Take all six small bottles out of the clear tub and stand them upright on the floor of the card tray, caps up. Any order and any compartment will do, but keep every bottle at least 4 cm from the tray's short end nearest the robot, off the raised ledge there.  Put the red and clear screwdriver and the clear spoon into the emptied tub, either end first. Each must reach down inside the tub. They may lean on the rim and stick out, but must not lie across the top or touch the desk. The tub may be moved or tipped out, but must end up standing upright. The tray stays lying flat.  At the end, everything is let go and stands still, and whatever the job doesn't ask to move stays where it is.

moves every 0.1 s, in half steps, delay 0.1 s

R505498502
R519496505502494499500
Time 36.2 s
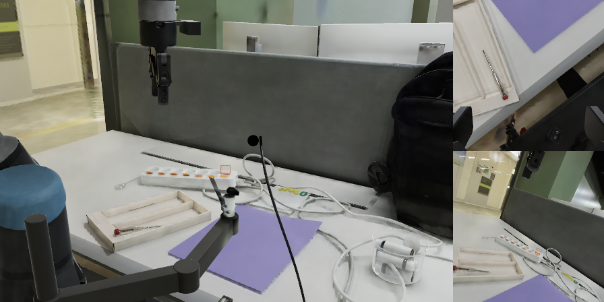C519 R466550475498600499529499404085

R541492509504488500500
R569488515508480499500
R598484518510472498500
R629480519513466495500
R654478517515460494500
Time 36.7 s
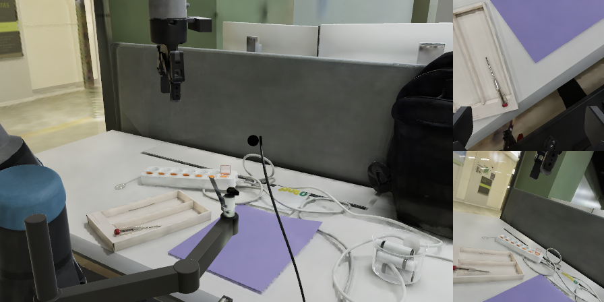C519 R473548477499600502536502407085

R678478512516454491500
R695478502517450489500
R709480492515448485500
R717482480515446483500
R718484467514448481500
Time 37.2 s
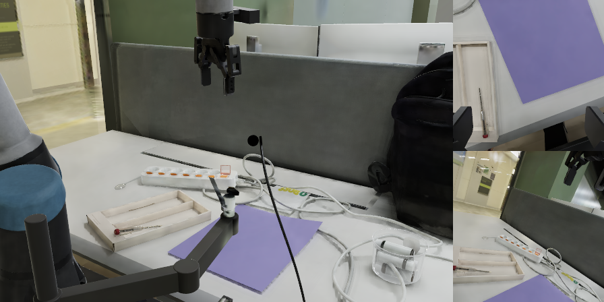C519 R499545479503599510557507418085

R713488456511448480500
R701492448509452479500
R683496445507456480500
R659498444506462482500
R630500449505470485500
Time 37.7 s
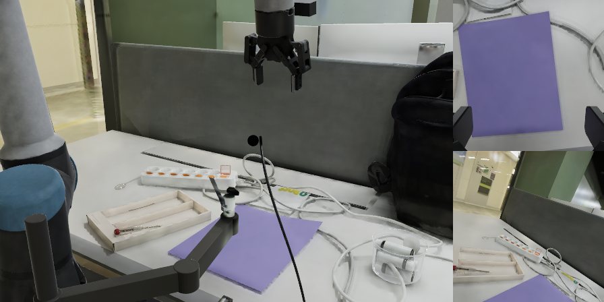C519 R530542473509598517577504436085

R596502461504478488500
R562502472501486493500
R536502483500492496500
R518502491
R509502496
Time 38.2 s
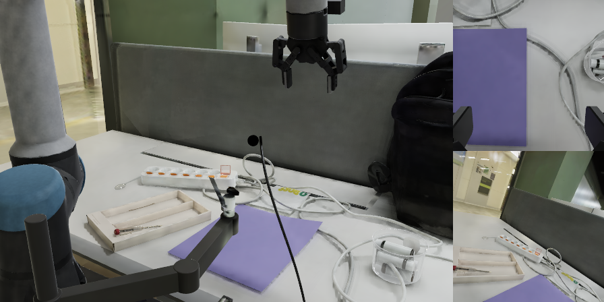C519 R544542467513597520584500445085

R506504498
R504504498
R502504499
hold
hold
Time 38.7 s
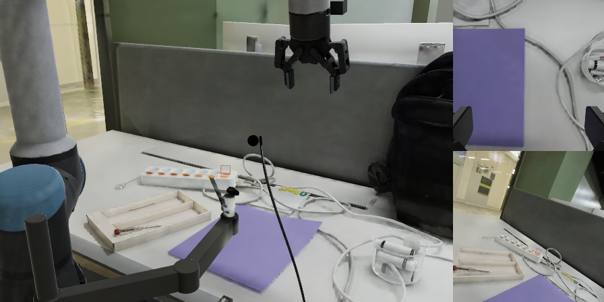C519 R545543467513597520584500446085

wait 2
R502504499500498500500
R514514497497492497500
R530530494491482493500
R548552491483470490500
R566576488475458486500
R583598486467446483500
R595616485460436482500
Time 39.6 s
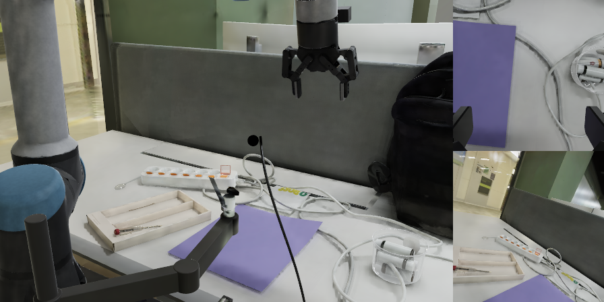C519 R550548466515598516589493455085

R603634484455426480500
R610646483449420480500
R609658481445414482500
R605664483439412484500
R599668483438412486500
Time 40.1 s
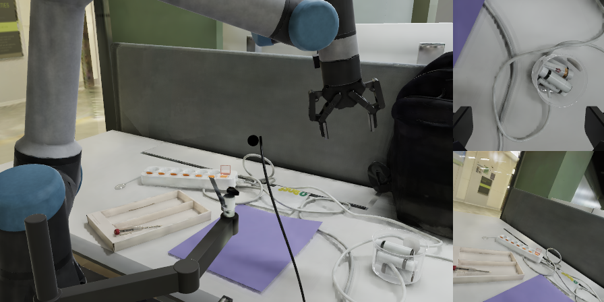C519 R568570463524597498597476500085

R591668484435412490500
R580664484435414494500
R567658485436418496500
R555648486437424500500
R542636487442432500500
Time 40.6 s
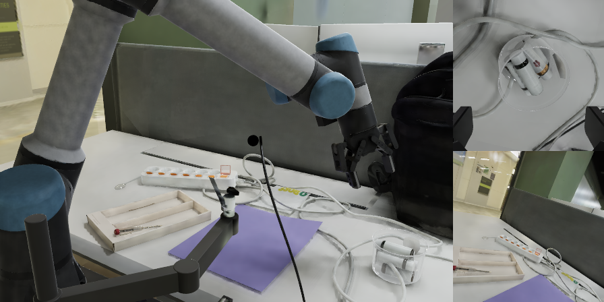C519 R581591460533593481587478545085

R530620490447440502500
R520602492454450504500
R512582493460460503500
R507560495471470503500
R501540497482480503500
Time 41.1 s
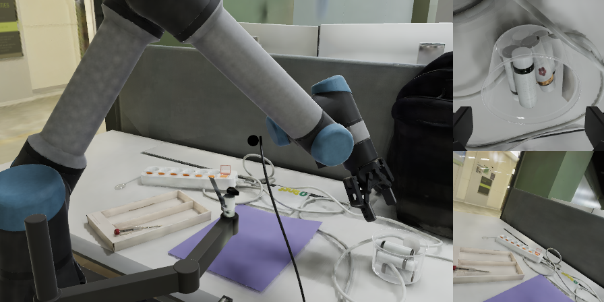C519 R586608458540586468569494572085

R498524501488488503500
R496514502494494502500
R497508503
R497506503
R497504503
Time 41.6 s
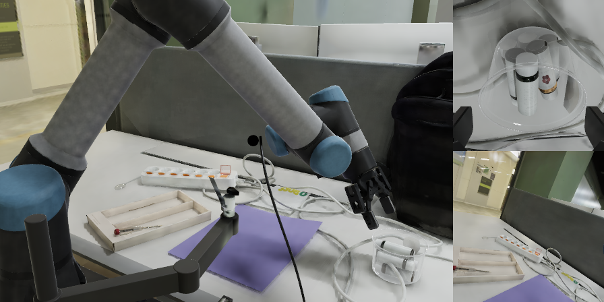C519 R587612458541585466565500576085

R497502503
hold
hold
hold
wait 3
R501504497500500500460
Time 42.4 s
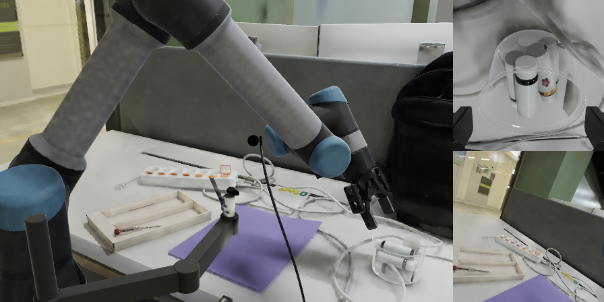C519 R586612458541585466564500577085

R502506495500500500460
R504510494500500500460
R505512491
R507514491500500500470
R509514490500500500484
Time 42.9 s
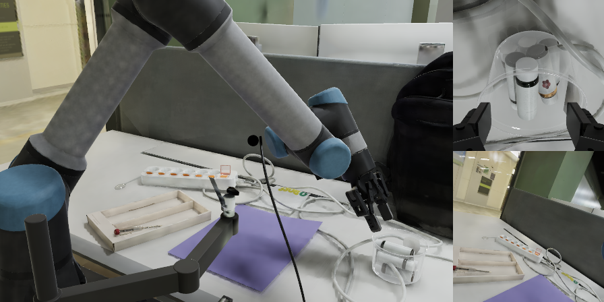C519 R586613458541585466564500577052

R509514490
R509514490
R511514489
R511514489
R514520488
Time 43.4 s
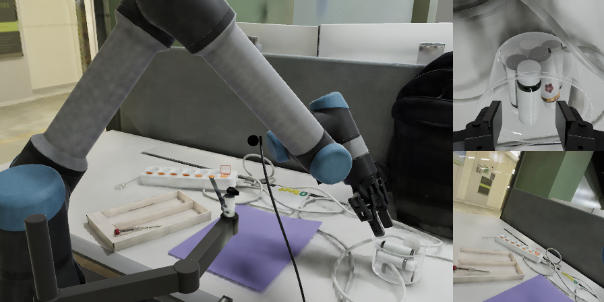C519 R587615457540585465564501577042

R518526486
R522532485
R525536481
R524532484
R522528485501500497494
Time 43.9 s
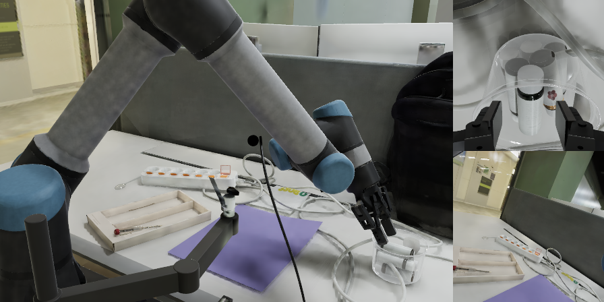C519 R589620455540585465564501577042

R519522488501500497494
R515514489501500497460
R512510493501500497460
R508504494502500499463
R507500495500500500464
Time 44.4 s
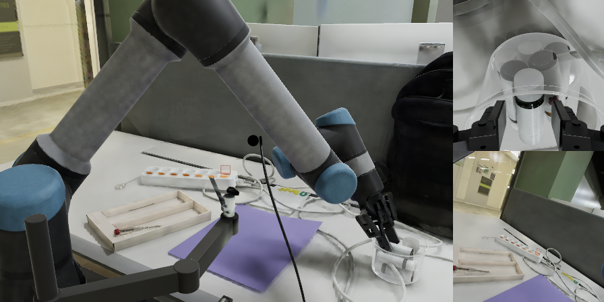C519 R590623454541584465564500577030

R507498497500500500477
R506498498500500500478
R508486494500500500478
R510476492500502500478
R510470492
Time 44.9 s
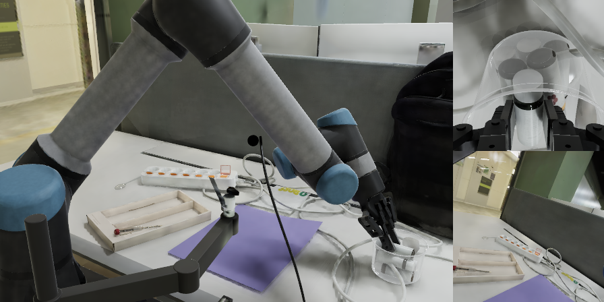C519 R591623453541585465564501577022

R507462495510498513490
R504458498517494525490
R501456502525492540490
R499452503529490549490
R497452503533490554490
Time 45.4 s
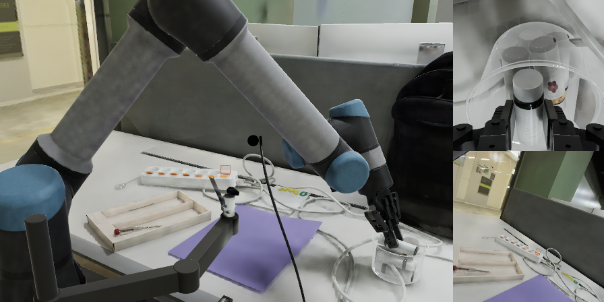C519 R592619452531591472562503578022

R495450504534490555490
R495448504534490557490
R495448504534490557490
R495446504534490557490
R494448502534488557490
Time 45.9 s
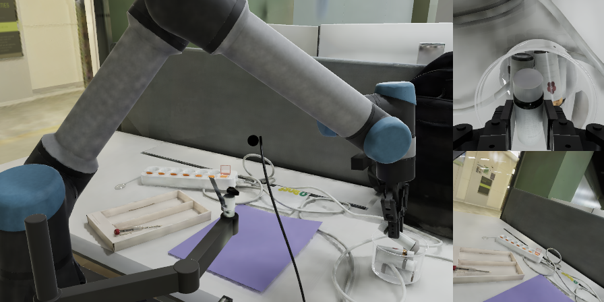C519 R592614453505599488557507582022

R493452503534488557490
R493454503534488557490
R493456503535490559490
R493456503535490559490
R494466502527492545490
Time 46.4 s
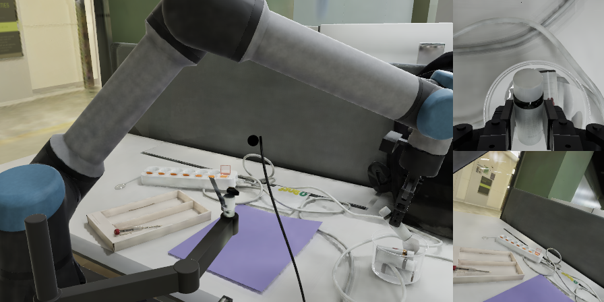C519 R591607453476597505549508587022

R494476502519494531490
R496484502509498518490
R498492501506498508490
R498496501
hold
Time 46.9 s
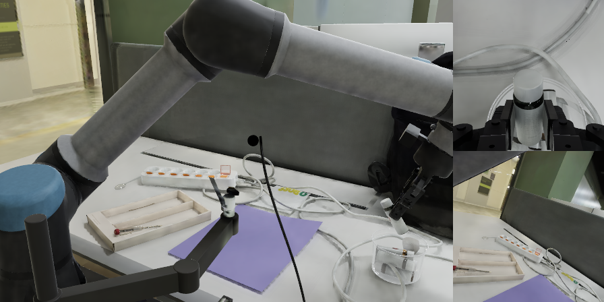C519 R590603453460591513545507589022

hold
hold
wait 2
R494502511
R472510537503500503490
R438518580507498508490
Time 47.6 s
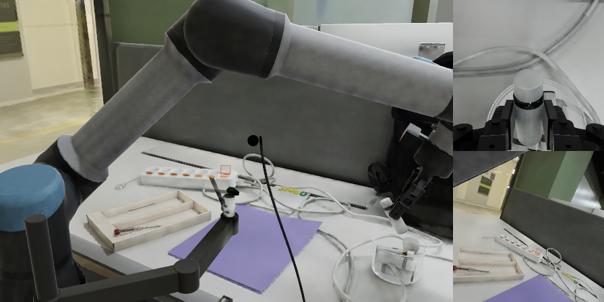C519 R590604454459590514545507589022

R391526629513494512490
R340532674518492517490
R360526648516494513490
R317530670518492518490
R273532686520492522490
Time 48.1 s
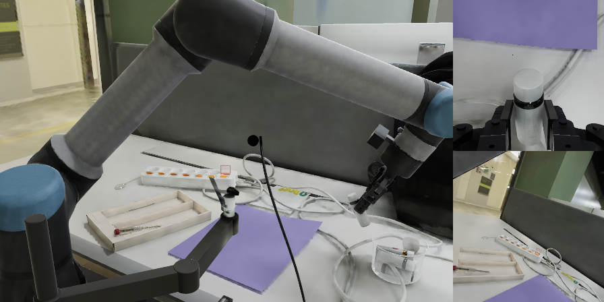C519 R572609474453586519542503591022

R309524652516492519490
R259526666518492523490
R314516621514494518490
R260520633516494524490
R313512598511494517490
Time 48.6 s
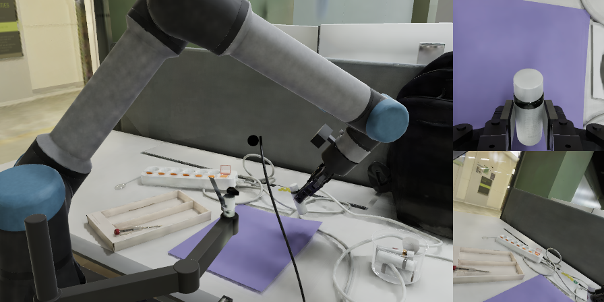C519 R541613497442578524539500592022

R253514610514494524490
R306510581511496517490
R248510586512494523490
R303506563509496518490
R251506561510494524490
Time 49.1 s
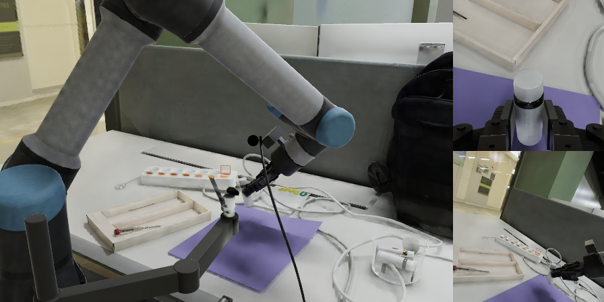C519 R512616509434570527537498593022

R213504553511494528490
R263502539509496522490
R241500526508496525490
R242496513506496526490
R297496505504496520490
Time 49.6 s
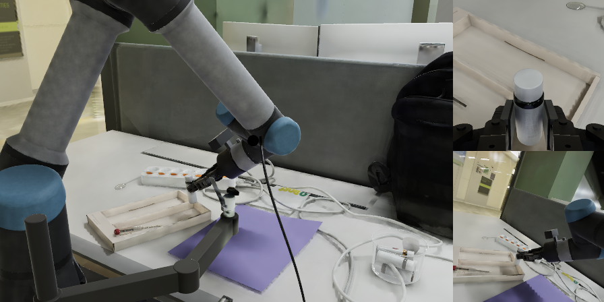C519 R472617517424559529535498594022

R302494497504496520490
R329494490502498516490
R362494490501498513490
R402494493501498508490
R439494495
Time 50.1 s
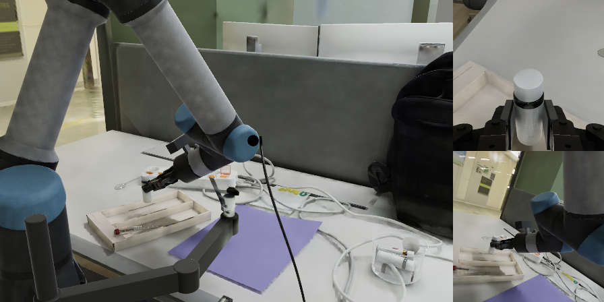C519 R447617517419551529534500594022

R466496497
R482496499
R489496500
R494496500
R496496500
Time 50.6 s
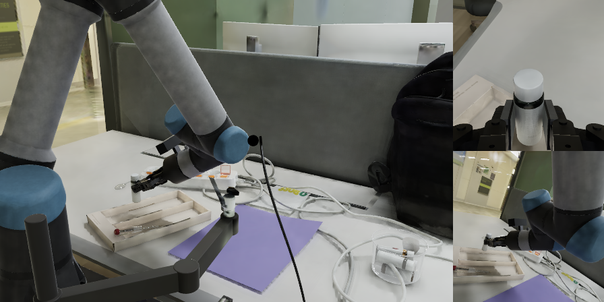C519 R442617516418550529533500594022

hold
hold
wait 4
R500514500
R500526500
R500538500
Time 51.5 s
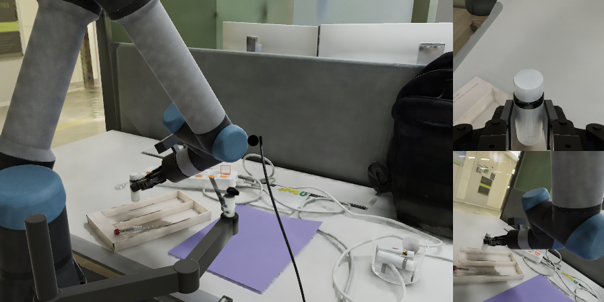C519 R441616516418550529533500594022

R500546500
R499550498
R499548498
R499542498
R499534498
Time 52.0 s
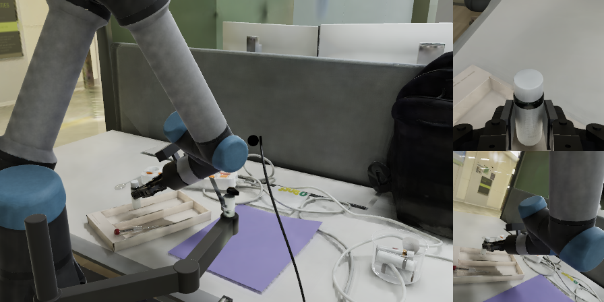C519 R441623516419550529533500594022

R499526498
R499520498
R499514498499500503521
R499510498499500503521
R499508498499500503521
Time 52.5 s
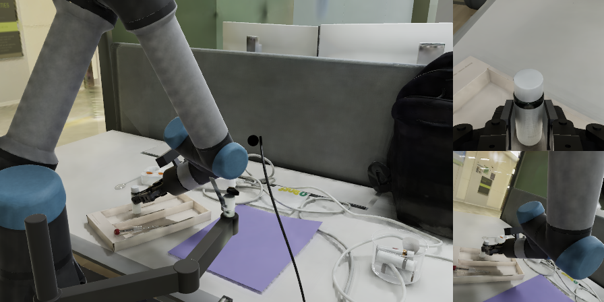C519 R441625516418550529533500594022

R499506498500500500521
R509496496500500500515
R517488495
R527480491
R532472489
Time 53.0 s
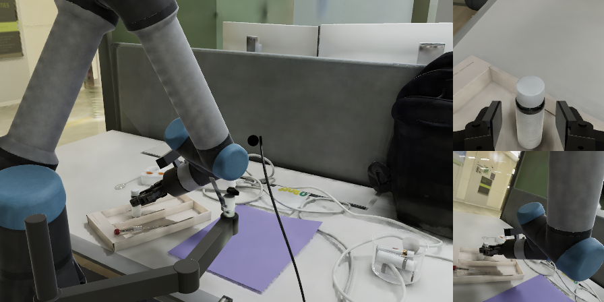C519 R442626516418550528533500594042

R530474490
R527470491505494485500
R526468494509488470500
R524466495515482457500
R522464495517478447500
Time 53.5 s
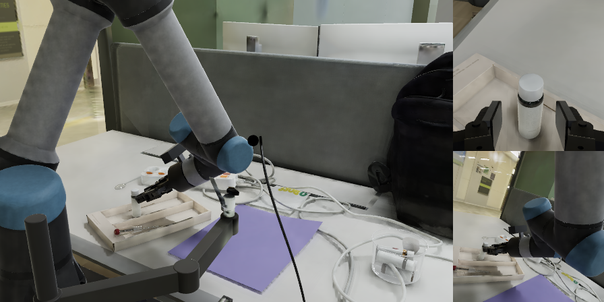C519 R446622514420553527531498595042

R516472496515482457500
R509478496511486468500
R506486498505492481500
R502492499503496490500
R500496500
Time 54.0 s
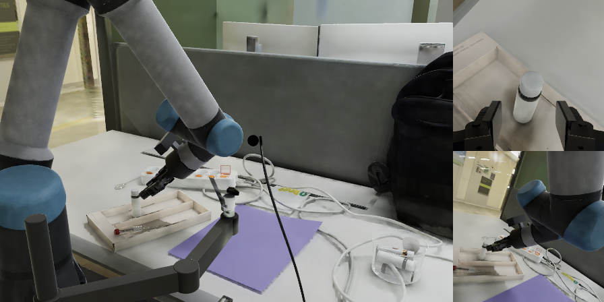C519 R448618514429566525522486597042

hold
hold
hold
hold
R507500501502500499500
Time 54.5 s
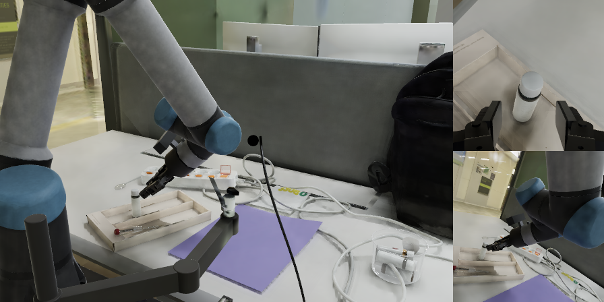C519 R448618514430567525521485597042

R526500506508500494500
R559502513517498489500
R599504520528496480500
R644506523540496471500
R687506525549494461500
R730506518556492451500
R767504508562490440500
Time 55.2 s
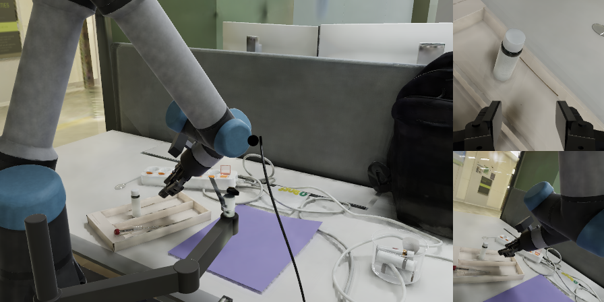C519 R463618517438570534516468594042

R717504502549492450500
R739500487549490441500
R762498469548488433500
R712498469537490444500
R743494450537488433500
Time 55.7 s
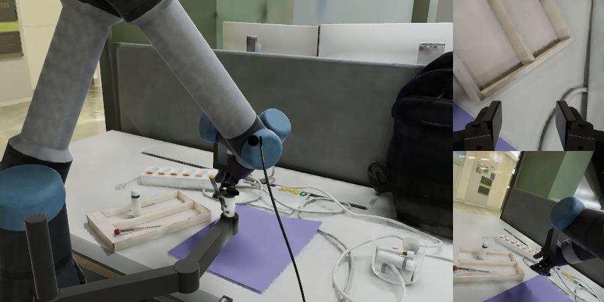C519 R503618516460575553495440580042

R768490425537486422500
R717490433528490437500
R743486407528488426500
R760482381524486417500
R709486397518488432500
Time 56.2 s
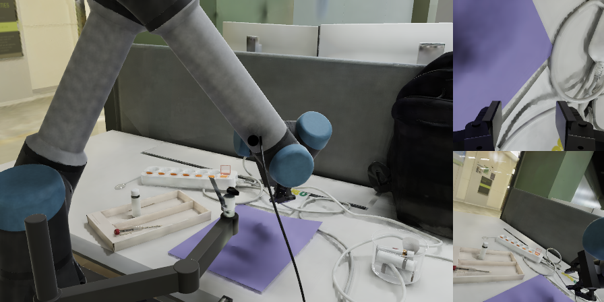C519 R534616507481575563470435569042

R726482371516486422500
R731478347509486416500
R684482373507490432500
R693478350502488426500
R690474331496488422500
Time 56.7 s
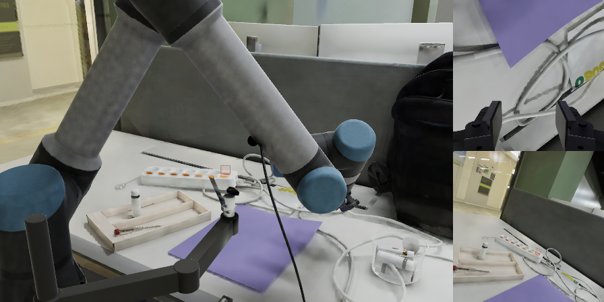C519 R569612487509573568439450561042

R649480363495490440500
R650478348491490435500
R640478341489492435500
R635478334487492436500
R624478339484492440500
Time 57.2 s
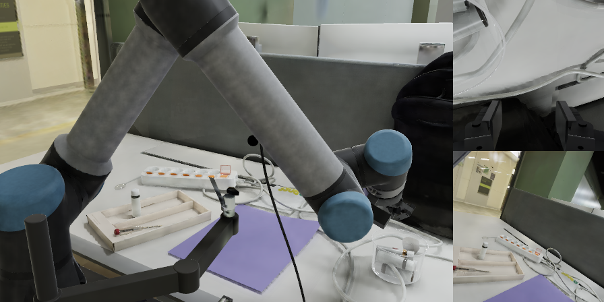C519 R590609467528569567423474559042

R602482359486494450500
R575488392487496462500
R548494426492498475500
R529500456495498487500
R515504474497500493500
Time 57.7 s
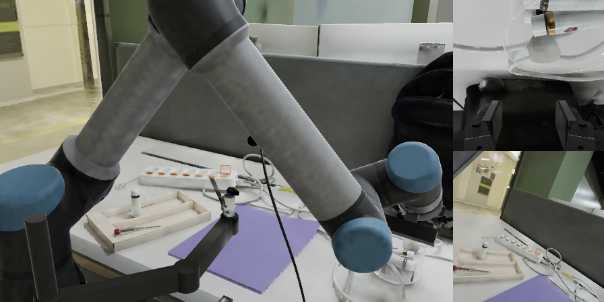C519 R604605448543565563418499557042

R509506485
R507506491
R505506491
R503506492
R502506495
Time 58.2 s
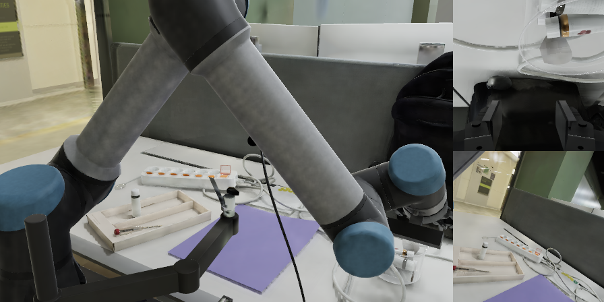C519 R605605447544564563418500557042

R501504497
hold
hold
hold
hold
R500510500500500500488
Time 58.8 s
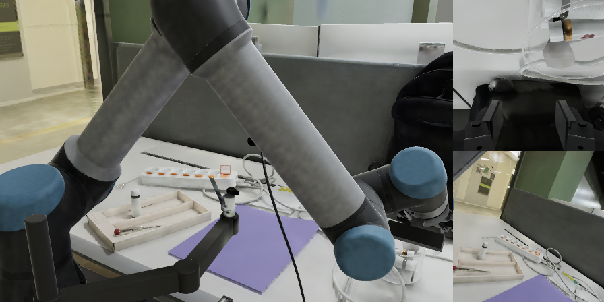C519 R605606446544565562418500557042

R500522500500500500488
R502534499500500500488
R501542497
R501546497
R501548497
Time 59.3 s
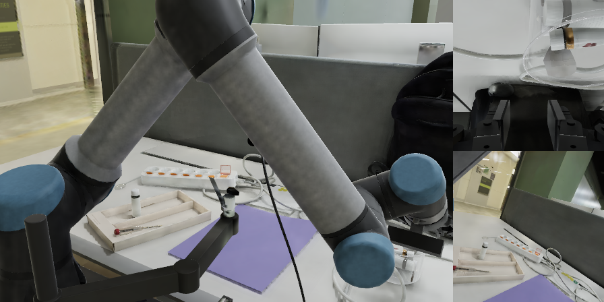C519 R606609446544565562418500557030

R501538497
R501538497
R501540497
R502542499
R500546500
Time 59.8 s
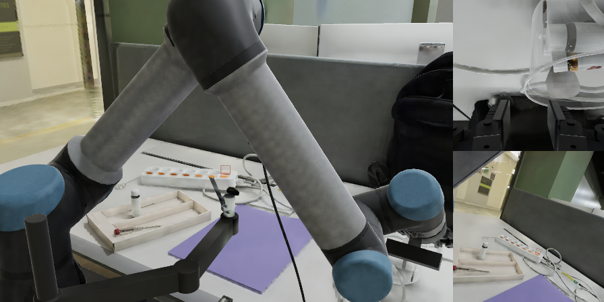C519 R606616446544565562418500557030

R500538500
R500532500
R500526500
R500518500502500499470
R500514500502500499470
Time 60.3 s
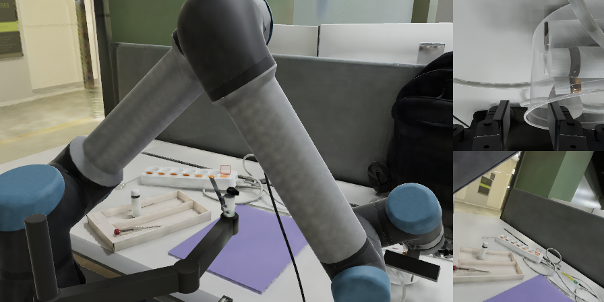C519 R606621446544565562418500557030

R500508500502500499470
R500504500
R500502500501500502483
R500500500501500502492
R500500500501500502492
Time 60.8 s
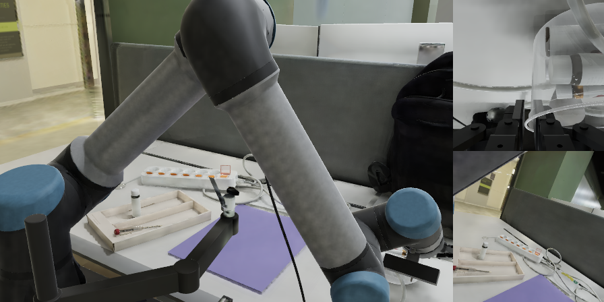C519 R606622446544564563418500557008

R500500500501500502492
R500492500
R500484500
R500472500
R500460500
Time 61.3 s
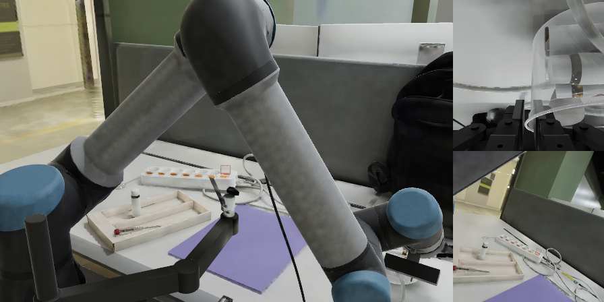C519 R606622446543564563418499557008

R500450500
R500446500
R500442500
R500442500
R500448500
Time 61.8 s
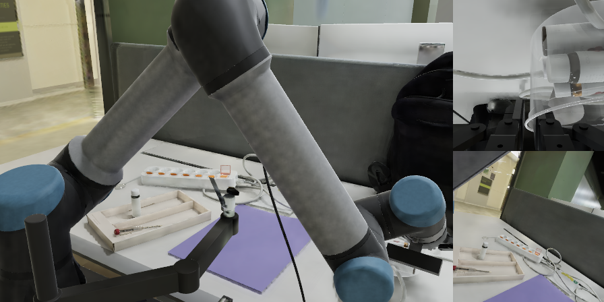C519 R606617446543564563418499557008

R500448500
R498448501
R498444501
R500442500
R500440500
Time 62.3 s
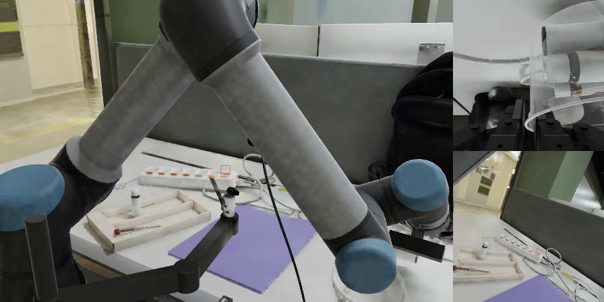C519 R606610446543564563418499557008

R500440500
R500446500
R500458500
R500468500
R502478499
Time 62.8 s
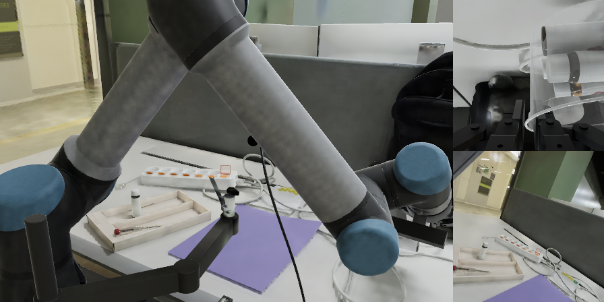C519 R606603446543564563418498557008

R502482499
R502486499
R502486499
R502488499
R502490499
